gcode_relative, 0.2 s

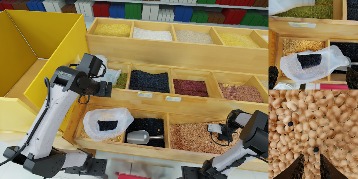R 227 -493 166, -5 -12 -99, 96 -28 -1, 24. L 275 246 510, 51 -3 -86, -2 -100 3, 94. Camera -97 65 997, 63 3 -78, 7 -100 2

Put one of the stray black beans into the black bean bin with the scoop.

T1 G91 G1 X-0.1 Y0.5 Z-7.5 A0.0 B0.1 C0.2 S23.6
